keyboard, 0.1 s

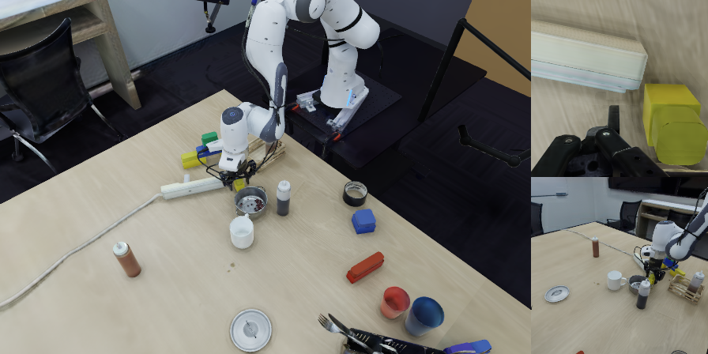R -99 1096 898, 0 100 0, 89 0 45, 66. Camera 1122, 0 76 65, 100 0 0

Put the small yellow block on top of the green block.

> w1 x1
